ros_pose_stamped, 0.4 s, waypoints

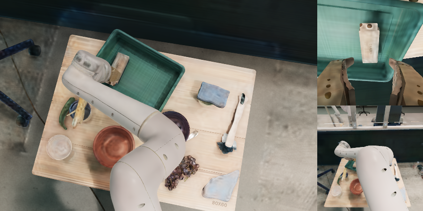R 748 158 142, 30 -9 -95, 27 96 0, 77. Camera 378 -79 1407, 21 3 -98, 15 -99 1
pose: {position: {x: 0.7480, y: 0.1579, z: 0.1422}, orientation: {x: 0.136, y: 0.978, z: -0.023, w: 0.156}}
gripper: {position: 0.0773}

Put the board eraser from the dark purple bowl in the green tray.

pose: {position: {x: 0.7473, y: 0.1585, z: 0.1492}, orientation: {x: 0.136, y: 0.978, z: -0.022, w: 0.158}}
gripper: {position: 0.0778}
